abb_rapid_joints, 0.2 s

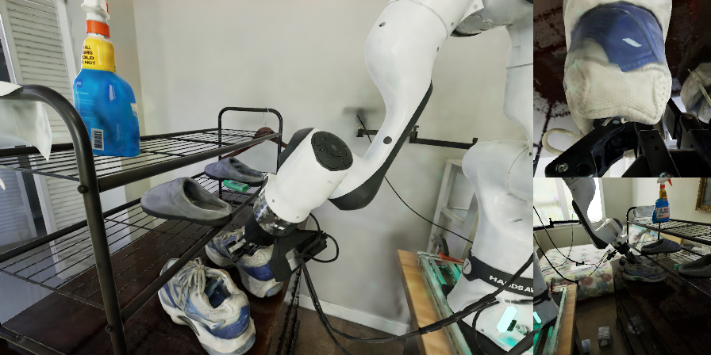R joints 25 12 -5 -136 -83 155 117, 539 165 81, 54 -24 -80, 37 93 -3, 21. Camera 324 578 404, 34 -90 -28, -93 -37 4
MoveAbsJ [25.4,11.9,-5.2,-136.1,-82.5,155.1,117.4], vmax, fine, tool0;
g_MoveTo 20.5;

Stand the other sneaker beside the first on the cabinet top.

MoveAbsJ [24.9,12.3,-6.0,-136.3,-85.7,156.8,120.1], vmax, fine, tool0;
g_MoveTo 0.5;
